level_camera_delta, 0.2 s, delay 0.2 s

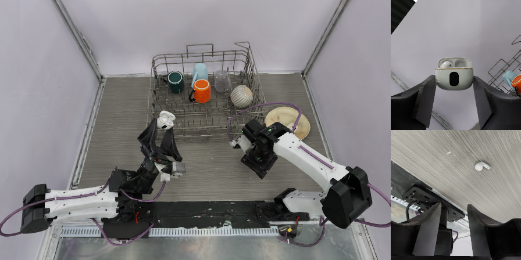R 241 835 306, 0 100 0, 64 0 77, 42. L -113 568 351, 47 -53 70, 67 73 10, 54. Camera 941, -2 86 51, 100 3 0

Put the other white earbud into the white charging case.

R517560535497420488501 L500500500500500500489
